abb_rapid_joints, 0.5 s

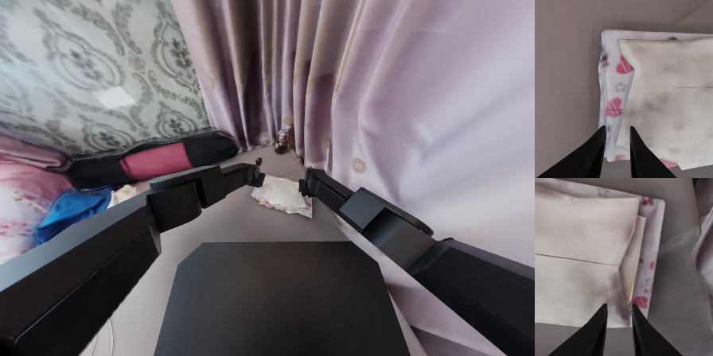R joints -29 13 48 -54 -48 -34 66, 541 -163 80, -3 2 -100, -14 -99 -1, 23. L joints 45 -8 -83 36 75 10 -41, 611 80 75, 16 -17 -97, -31 -94 11, 23. Torso joints 328. Base. Camera 221 24 757, 53 1 -85, -1 -100 -1
T_ROB_R: MoveAbsJ [-29.0,12.6,48.2,-53.9,-47.6,-34.3,65.5], vmax, fine, tool0;
T_ROB_R: g_MoveTo 22.6;
T_ROB_L: MoveAbsJ [45.0,-7.7,-82.9,36.1,75.2,10.0,-41.0], vmax, fine, tool0;
T_ROB_L: g_MoveTo 22.7;
Set_torso [327.7];
Set_base [0.0,0.0,0.0];

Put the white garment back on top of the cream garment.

T_ROB_R: MoveAbsJ [-25.8,14.6,50.2,-71.0,-40.8,-46.4,67.7], vmax, fine, tool0;
T_ROB_R: g_MoveTo 24.1;
T_ROB_L: MoveAbsJ [46.7,-18.1,-82.7,55.7,75.6,17.9,-46.2], vmax, fine, tool0;
T_ROB_L: g_MoveTo 23.8;
Set_base [-0.2,0.1,0.0];
